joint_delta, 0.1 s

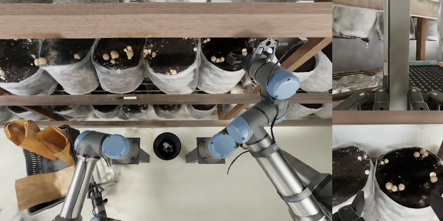R joints -56 -34 -133 -50 63 18, 370 -316 1382, 85 2 -53, 2 -100 0, 88. L joints 79 -184 -79 -87 54 -7, -217 599 571, 89 43 -13, -44 90 -1, 21. Camera -103 13 1931, 35 0 -94, -1 -100 0

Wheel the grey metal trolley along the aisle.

L527504472524508502480
